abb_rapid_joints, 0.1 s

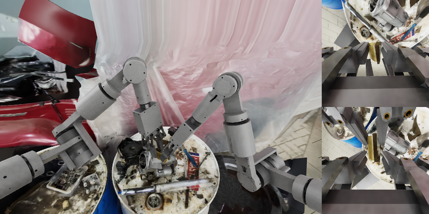R joints 152 -102 -89 -91 28 129 -1, 483 -14 287, 8 42 -90, 78 -59 -21, 34. L joints 12 102 -57 -67 -60 117 -130, 506 24 282, -15 -18 -97, 76 -65 0, 28. Torso joints 59. Base. Camera 102 2 786, 82 1 -58, 1 -100 -1
T_ROB_R: MoveAbsJ [152.4,-101.7,-89.5,-90.6,27.8,129.4,-0.5], vmax, fine, tool0;
T_ROB_R: g_MoveTo 34.4;
T_ROB_L: MoveAbsJ [12.4,102.3,-56.6,-66.7,-59.5,117.4,-129.6], vmax, fine, tool0;
T_ROB_L: g_MoveTo 28.2;
Set_torso [59.0];
Set_base [0.0,0.0,0.0];

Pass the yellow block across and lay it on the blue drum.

T_ROB_R: MoveAbsJ [153.6,-101.4,-88.1,-92.7,28.6,132.8,0.3], vmax, fine, tool0;
T_ROB_R: g_MoveTo 36.7;
T_ROB_L: g_MoveTo 0.0;
